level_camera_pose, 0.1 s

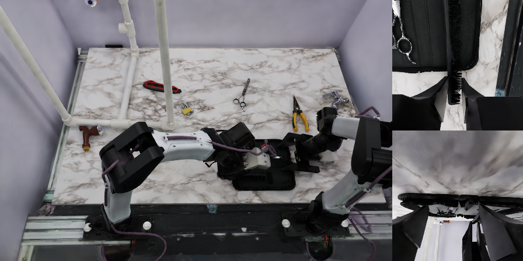R 321 927 429, -39 92 2, 4 3 -100, 84. L 132 901 358, 49 87 -2, 2 -3 -100, 22. Camera 942, 1 86 50, 100 -1 0
R580732357461592502504503400084 L533725340549587498502497400022

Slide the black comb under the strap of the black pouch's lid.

R581734356464593500504501400084 L535726339549587498502497400012
